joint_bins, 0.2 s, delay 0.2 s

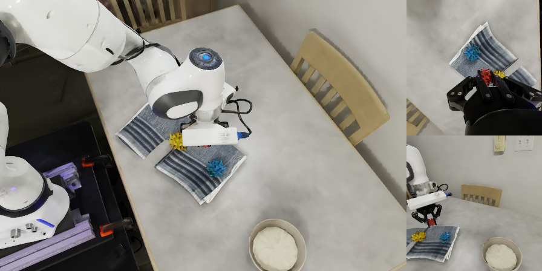R joints -14 11 10 -138 -3 149 -71, 493 -36 120, -1 0 -100, -92 39 1, 28. Camera 290 -465 931, 22 47 -85, 91 -42 0

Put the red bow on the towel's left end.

146 126 135 122 125 133 180 1
